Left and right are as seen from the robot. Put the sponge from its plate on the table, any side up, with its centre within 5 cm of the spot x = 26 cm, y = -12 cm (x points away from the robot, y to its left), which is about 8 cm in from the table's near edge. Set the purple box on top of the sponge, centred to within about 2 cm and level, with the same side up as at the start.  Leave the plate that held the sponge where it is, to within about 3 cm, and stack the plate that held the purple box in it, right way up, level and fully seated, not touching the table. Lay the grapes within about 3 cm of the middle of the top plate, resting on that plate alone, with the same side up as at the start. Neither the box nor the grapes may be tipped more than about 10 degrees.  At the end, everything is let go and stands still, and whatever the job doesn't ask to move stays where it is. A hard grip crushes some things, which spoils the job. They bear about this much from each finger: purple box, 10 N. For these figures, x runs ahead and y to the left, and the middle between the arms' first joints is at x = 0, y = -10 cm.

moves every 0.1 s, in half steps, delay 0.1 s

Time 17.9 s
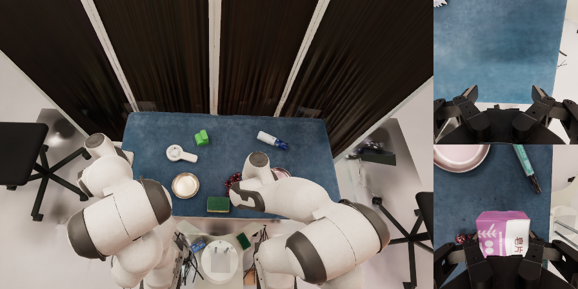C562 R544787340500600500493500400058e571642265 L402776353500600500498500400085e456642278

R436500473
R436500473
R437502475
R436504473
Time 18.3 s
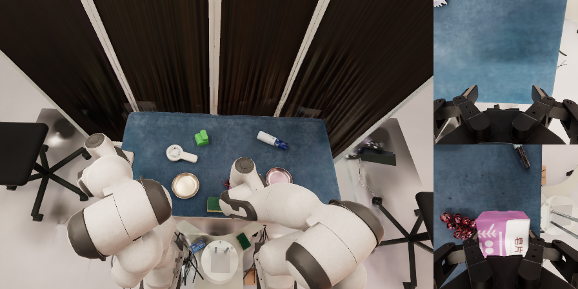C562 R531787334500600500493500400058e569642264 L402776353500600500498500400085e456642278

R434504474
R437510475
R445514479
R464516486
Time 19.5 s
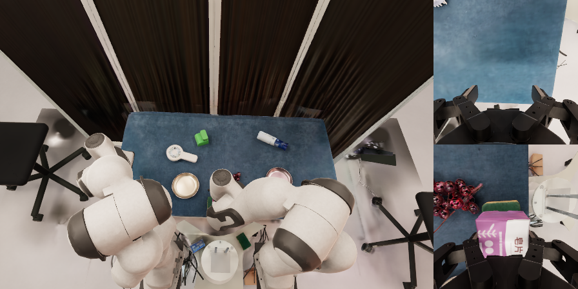C562 R513795326500600500493500400058e562643276 L402776353500600500498500400085e456642278

R497512502
R497514502
R496512501500500500527
R497506502500500500527
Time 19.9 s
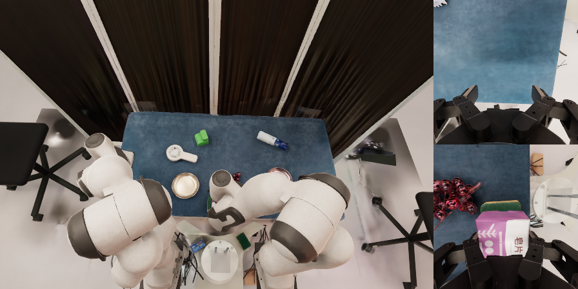C562 R513797326500600500493500400060e561643279 L402776353500600500498500400085e456642278

R498500501500500500523
R498500501498502501515
R500500500498502501506
hold
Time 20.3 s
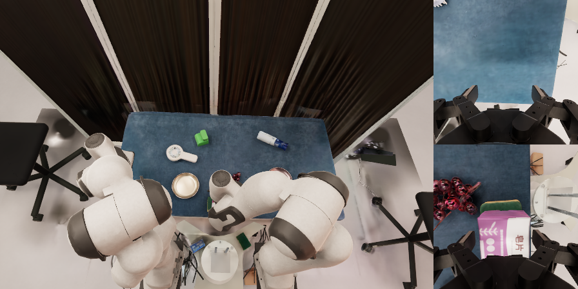C562 R513798326500600500492500400085e560644281 L402776353500600500498500400085e456642278

hold
hold
R500476500
R500450500
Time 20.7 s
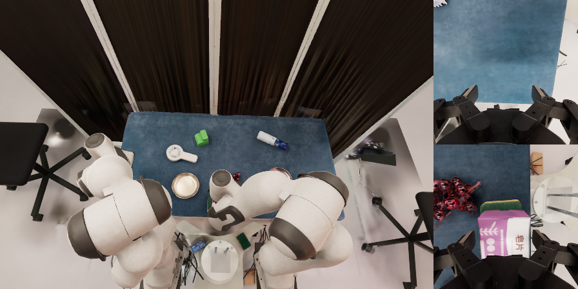C562 R513797326500600499492499400085e561643279 L402776353500600500498500400085e456642278

R514438510499492498500
R532448519496486498500
R552482535492484498500
R555500543489482498500
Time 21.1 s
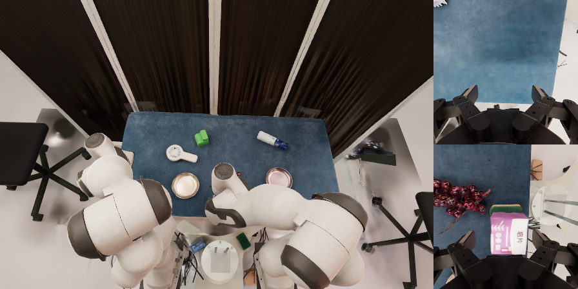C562 R517787329501600498499498400085e566642267 L402776353500600500498500400085e456642278

R555508543489480498460
R555506545491480497460
R556504544491480497460
R555504543489480495460
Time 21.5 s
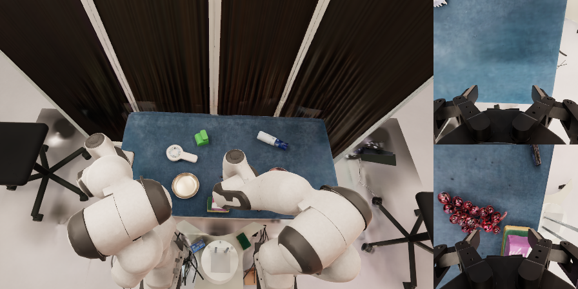C562 R529788338504600491513491401068e567642273 L402776353500600500498500400085e456642278

R553504544491480497460
R556506544491480497466
R557506541491480497475
R555506543491478497484
